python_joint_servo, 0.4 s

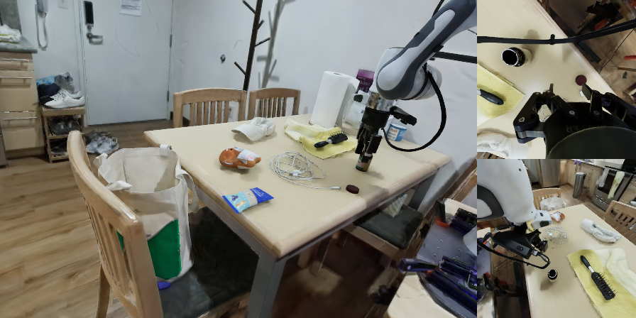R joints -8 5 -10 -152 3 156 -57, 397 -140 100, -1 1 -100, -58 81 1, 71. Camera 143 820 433, 57 -70 -42, -72 -68 15
arm.servo_j([-0.147, 0.088, -0.179, -2.651, 0.061, 2.730, -0.986])
arm.gripper.move(0.071)

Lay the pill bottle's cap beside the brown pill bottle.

arm.servo_j([-0.063, 0.105, -0.121, -2.782, 0.039, 2.888, -0.813])
arm.gripper.move(0.072)
